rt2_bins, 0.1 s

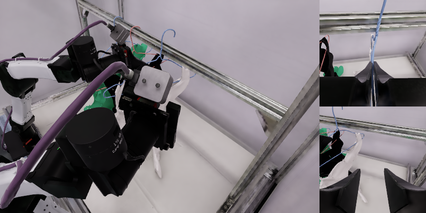R 242 -345 531, 94 35 6, 35 -94 -1, 44. L 389 -99 461, 98 -18 6, -18 -98 5, 4. Camera 16 -552 820, 52 52 -68, 73 -68 4

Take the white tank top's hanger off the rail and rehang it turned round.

0 128 128 128 128 128 128 128 129 127 125 128 129 130 255
